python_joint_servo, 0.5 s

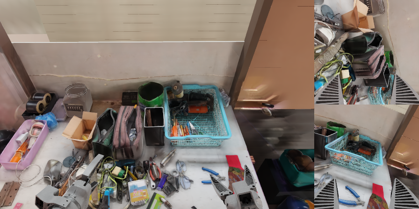R joints -164 -30 17 -166 14 -26 -21, 352 -273 192, 92 -3 -40, 10 -95 30, 119. L joints 149 0 -20 -163 -103 23 34, 365 209 197, 88 -19 -44, 39 -26 88, 113. Camera -16 -8 883, 73 -1 -68, -1 -100 0
right.servo_j([-2.855, -0.517, 0.295, -2.905, 0.242, -0.450, -0.368])
right.gripper.move(0.119)
left.servo_j([2.592, 0.000, -0.356, -2.851, -1.804, 0.403, 0.590])
left.gripper.move(0.113)

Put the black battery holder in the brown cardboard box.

left.servo_j([2.494, 0.162, -0.425, -2.837, -1.890, 0.478, 0.719])
left.gripper.move(0.104)
